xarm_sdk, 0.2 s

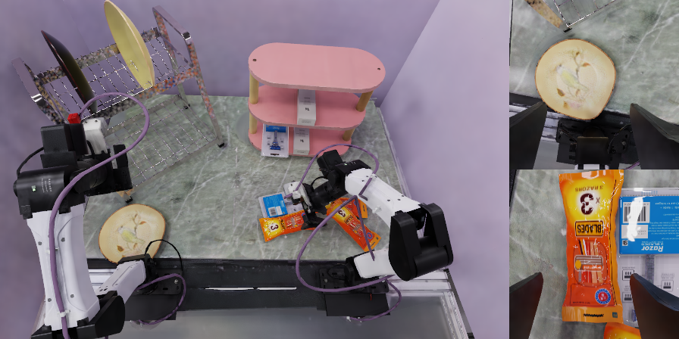R 184 -149 85, -17 68 -71, 97 22 -2, 80. L 174 338 316, 62 11 -78, 17 -99 0, 77. Camera -172 13 941, 52 -2 -85, -1 -100 2
right.set_servo_cartesian([184.4, -149.2, 85.4, -178.6, -44.6, 101.8])
right.set_gripper_position(781)
left.set_servo_cartesian([174.2, 337.5, 315.6, -180.0, -38.9, 9.7])
left.set_gripper_position(750)

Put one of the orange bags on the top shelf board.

right.set_servo_cartesian([185.2, -150.8, 75.7, -178.6, -44.3, 101.5])
right.set_gripper_position(794)
left.set_servo_cartesian([174.1, 337.4, 315.4, -180.0, -38.8, 9.8])
left.set_gripper_position(752)
